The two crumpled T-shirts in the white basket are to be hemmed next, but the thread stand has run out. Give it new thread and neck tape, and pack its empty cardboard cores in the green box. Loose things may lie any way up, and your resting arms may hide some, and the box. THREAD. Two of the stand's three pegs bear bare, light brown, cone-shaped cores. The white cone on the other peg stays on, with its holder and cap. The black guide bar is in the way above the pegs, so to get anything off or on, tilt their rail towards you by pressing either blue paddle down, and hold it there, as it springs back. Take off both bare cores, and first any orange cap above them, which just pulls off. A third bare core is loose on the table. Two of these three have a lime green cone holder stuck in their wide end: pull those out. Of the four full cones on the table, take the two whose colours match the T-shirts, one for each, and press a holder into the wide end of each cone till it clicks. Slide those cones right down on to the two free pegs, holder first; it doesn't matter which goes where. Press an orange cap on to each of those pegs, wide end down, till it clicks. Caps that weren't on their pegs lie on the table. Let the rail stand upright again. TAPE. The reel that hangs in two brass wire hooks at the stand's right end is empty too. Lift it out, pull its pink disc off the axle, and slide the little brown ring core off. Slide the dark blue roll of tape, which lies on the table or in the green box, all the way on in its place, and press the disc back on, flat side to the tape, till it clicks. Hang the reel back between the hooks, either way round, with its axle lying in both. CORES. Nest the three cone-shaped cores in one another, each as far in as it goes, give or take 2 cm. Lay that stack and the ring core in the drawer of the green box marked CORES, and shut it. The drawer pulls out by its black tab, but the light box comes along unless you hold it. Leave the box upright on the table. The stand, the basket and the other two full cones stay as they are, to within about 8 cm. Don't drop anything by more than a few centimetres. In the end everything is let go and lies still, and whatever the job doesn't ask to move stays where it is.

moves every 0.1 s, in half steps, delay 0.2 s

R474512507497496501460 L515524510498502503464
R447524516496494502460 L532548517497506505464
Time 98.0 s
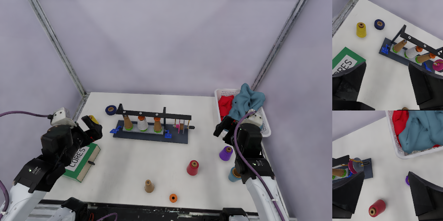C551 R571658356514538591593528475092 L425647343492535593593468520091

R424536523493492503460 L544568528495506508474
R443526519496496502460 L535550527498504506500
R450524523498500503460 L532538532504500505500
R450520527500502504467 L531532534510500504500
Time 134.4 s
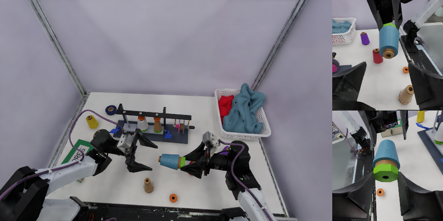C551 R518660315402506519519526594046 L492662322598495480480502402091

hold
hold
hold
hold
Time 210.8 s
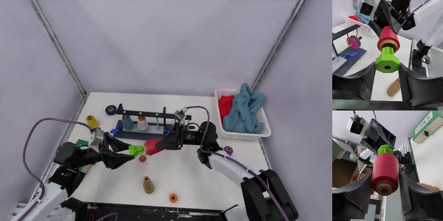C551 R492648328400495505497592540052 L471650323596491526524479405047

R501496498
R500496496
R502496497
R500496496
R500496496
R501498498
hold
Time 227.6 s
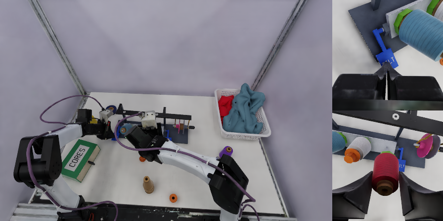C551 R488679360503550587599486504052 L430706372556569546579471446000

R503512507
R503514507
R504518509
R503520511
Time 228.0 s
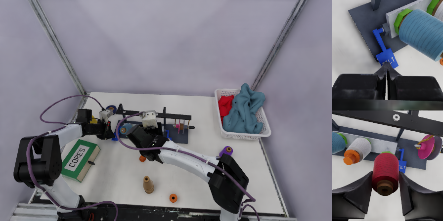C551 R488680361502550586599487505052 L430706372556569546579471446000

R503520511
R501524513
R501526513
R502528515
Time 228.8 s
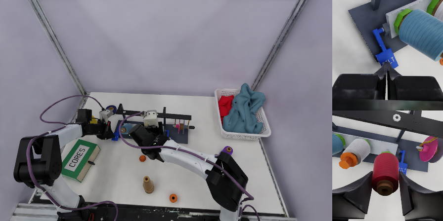C551 R489683363501551586599488506052 L430706372556569546579471446000

R502528515
R500526514
R502528515
R502528515
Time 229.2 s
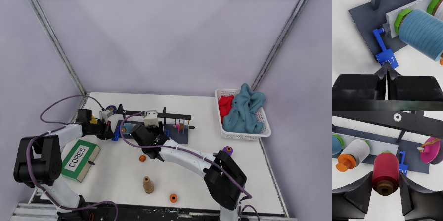C551 R489684365501551586599488506052 L430706372556569546579471446000

R501526513
R501526513
R501526513
R501526513
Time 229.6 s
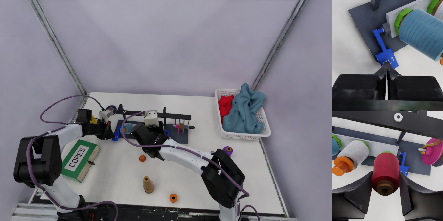C551 R489687367502551586599488505052 L430706372556569546579471446000

R502526515
R502528515
R501526513
R501526513
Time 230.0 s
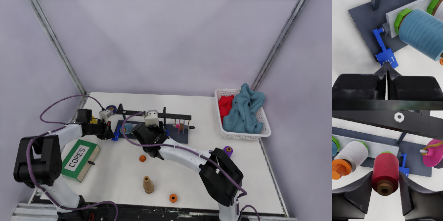C551 R489689368502551586599488505052 L430706372556569546579471446000

R501526513
R501526513
R501526513
R503526514
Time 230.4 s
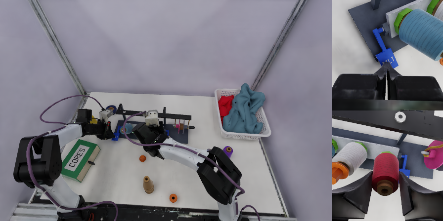C551 R489691370502551586599488505052 L430706372556569546579471446000

R501526513
R501526513
R501526513
R501524513
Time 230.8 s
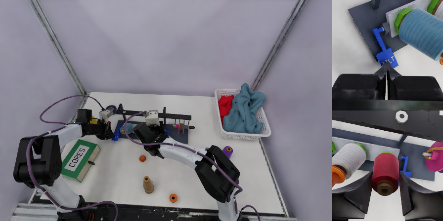C551 R489693372502551586599488505052 L429706372556569546579471446000

R501526513
R503526514
R501524513
R501520510
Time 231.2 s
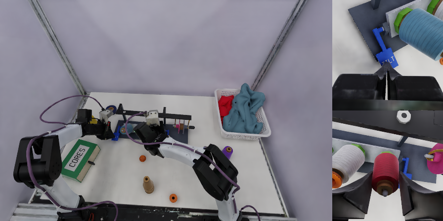C551 R490695374502551586599487505052 L429706372556569546579471446000

R501516506
R501512503
R502512501
R502512501
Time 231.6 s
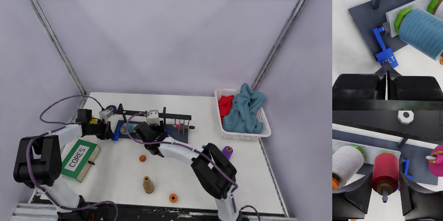C551 R490696374502551586599487505052 L429706372556569546579471446000

R502512501
R502510501
R502506501
R500500500
hold
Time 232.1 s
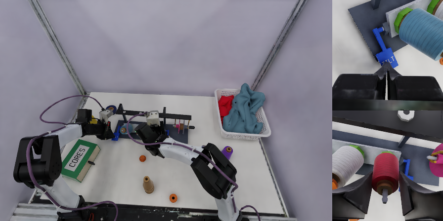C551 R490696374501550587599488505052 L429706372556569546579471447000

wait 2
R500500500500500500517
R500500500500500500517
R500500500500500500516
R503502499
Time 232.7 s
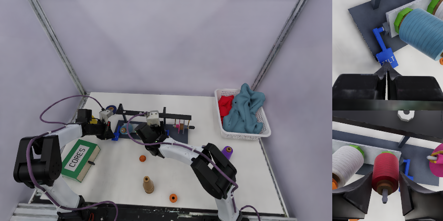C551 R489696375501549587599489505066 L429706372556569546579471447000

R505504496
R505506496
R505506496
R505504496
R505506496
R500482477
R497460456
R495444445
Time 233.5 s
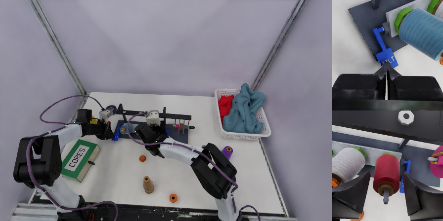C551 R489696375501549587599489505067 L429706372556569546579471447000

R493418436500498500500
R488402429501496503500
R491410440
R497440456491490499500
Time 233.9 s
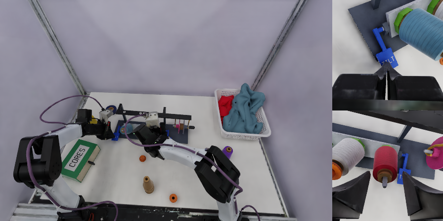C551 R490691367501553585599486508067 L429706372556569546579471447000

R500468469482482495500
R500492474470472491500
R495502473464464489500
R492502476464460489474
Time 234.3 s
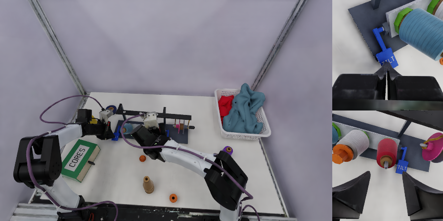C551 R490689360496561579597483518067 L429706372556569546579471447000

R488508474463458491474
R478518467463454488481
R473526464461452487500
R462534459459450486500
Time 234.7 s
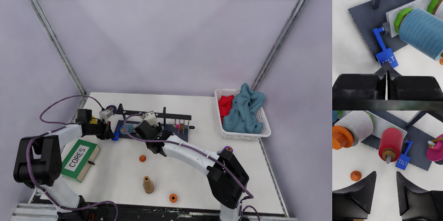C551 R490690357488572568592483534042 L429706372556569546579471447000

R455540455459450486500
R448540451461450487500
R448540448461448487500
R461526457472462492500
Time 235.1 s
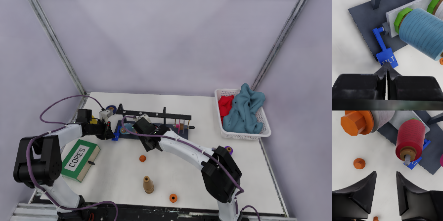C551 R485696353481584550581485556042 L429706372556569546579471447000

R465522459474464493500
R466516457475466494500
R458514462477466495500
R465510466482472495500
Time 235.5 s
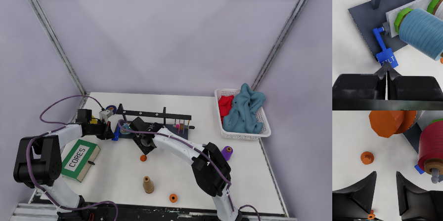C551 R482701349478591536571490570042 L429706372556569546579471447000

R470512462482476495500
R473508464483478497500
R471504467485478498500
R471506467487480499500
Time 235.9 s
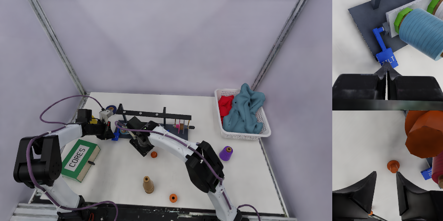C551 R479703346478594526564494577042 L429706372556569546579471447000

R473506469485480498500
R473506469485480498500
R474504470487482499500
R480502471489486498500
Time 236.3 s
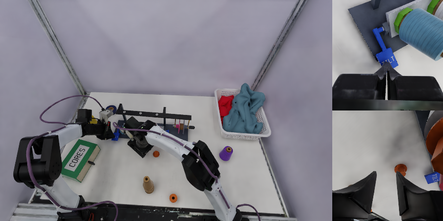C551 R477705345477595520558496581042 L429706372556569546579471447000

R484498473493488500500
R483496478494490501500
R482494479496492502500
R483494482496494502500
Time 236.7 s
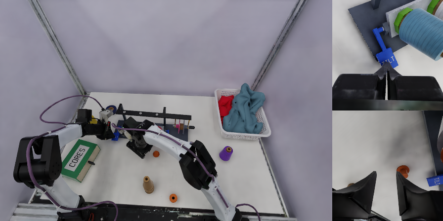C551 R476706343478596517555498583042 L429706372556569546579471447000

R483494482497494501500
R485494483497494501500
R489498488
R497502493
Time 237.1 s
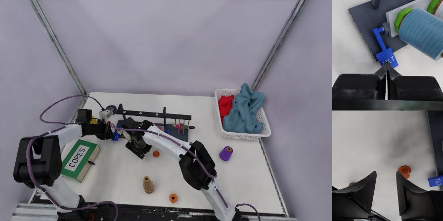C551 R474705342477596516554499584042 L429706372556569546579471447000

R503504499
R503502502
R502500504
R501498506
